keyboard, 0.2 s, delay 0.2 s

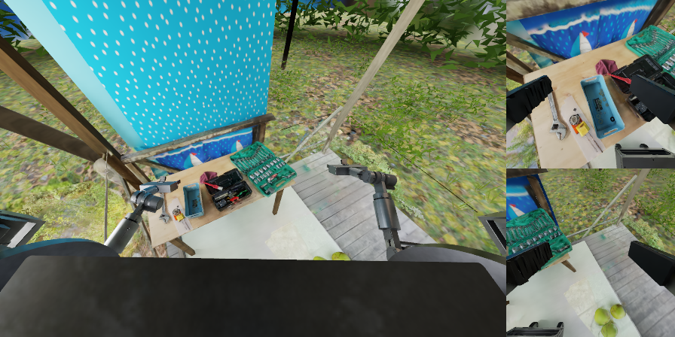R 521 806 643, 2 67 74, 100 -3 0, 96. L -522 876 570, 2 69 73, 100 -3 0, 96. Base. Camera 1226, 0 79 61, 100 0 0

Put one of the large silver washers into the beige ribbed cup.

B 10 -2 -0.9
